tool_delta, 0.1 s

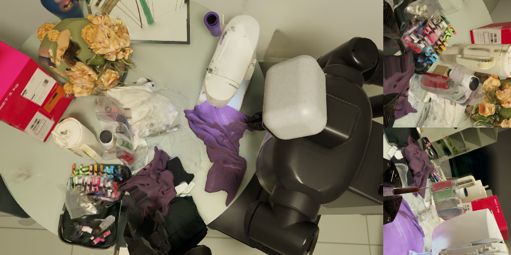R 220 1096 340, -97 16 -16, -12 27 96, 9. L -173 1028 10, -46 57 68, 77 -11 62, 73. Camera 1258, 0 96 28, 100 0 0

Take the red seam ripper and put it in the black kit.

R500495507499503503491 L498511504498499499492
